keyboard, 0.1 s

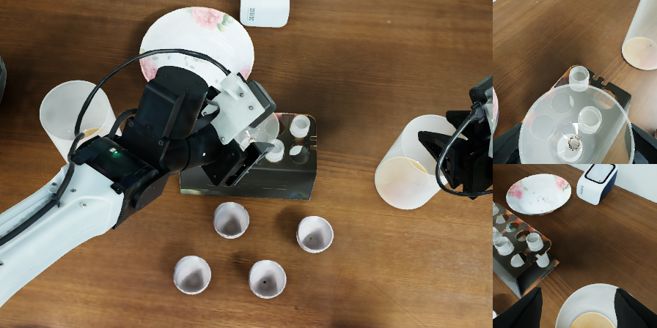R 279 627 312, -54 50 68, 80 4 60, 48. L 36 680 331, 67 59 45, 56 0 -83, 67. Camera 856, 4 92 38, 100 -4 0

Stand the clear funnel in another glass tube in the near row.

L> f2 x4
